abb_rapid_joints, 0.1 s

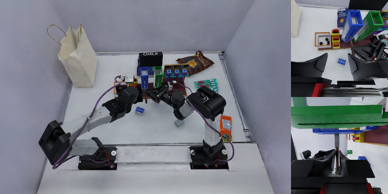R joints 35 116 35 82 -16 90, 329 27 138, 63 78 0, -1 0 -100, 12. L joints -47 69 44 -9 -36 -30, 296 113 179, 88 -9 -46, -4 -99 12, 72. Camera -171 40 954, 49 0 -87, -1 -100 0
T_ROB_R: MoveAbsJ [34.9,116.0,34.5,81.7,-15.6,89.9], vmax, fine, tool0;
T_ROB_R: g_MoveTo 11.9;
T_ROB_L: MoveAbsJ [-47.5,69.4,43.9,-8.8,-36.3,-29.6], vmax, fine, tool0;
T_ROB_L: g_MoveTo 72.2;

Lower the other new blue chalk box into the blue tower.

T_ROB_R: g_MoveTo 0.0;
T_ROB_L: MoveAbsJ [-50.6,60.2,33.3,4.9,-39.4,-26.0], vmax, fine, tool0;
T_ROB_L: g_MoveTo 72.0;
